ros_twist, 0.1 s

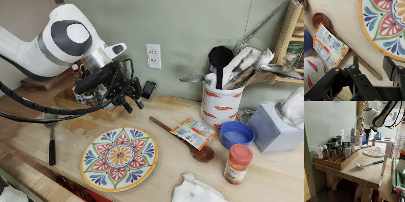R 408 -225 151, 11 -46 -88, -23 85 -47, 44. Camera 38 -537 517, 68 44 -59, 49 -87 -9

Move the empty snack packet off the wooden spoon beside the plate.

twist: {linear: {x: 0.017, y: -0.077, z: -0.091}, angular: {x: -0.32, y: -0.14, z: 0.24}}
gripper: {position: 0.045}
